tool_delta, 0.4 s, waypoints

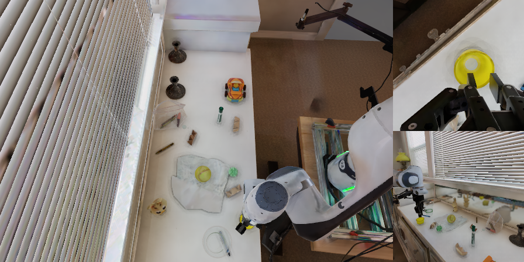R 177 920 120, 1 100 -2, -68 0 -74, 25. Camera 989, 0 89 45, 100 0 0

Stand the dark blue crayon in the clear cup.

R449514466493536521501
